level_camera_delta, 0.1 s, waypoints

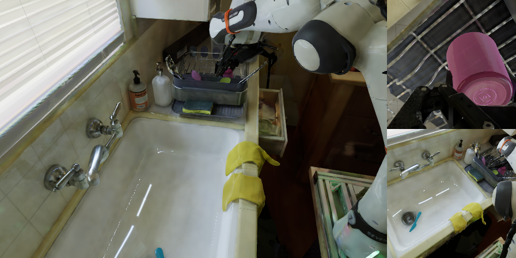R 140 535 968, -10 99 14, -73 2 -68, 65. Camera 828, 0 66 75, 100 0 0

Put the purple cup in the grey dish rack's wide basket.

R490511504502498504460
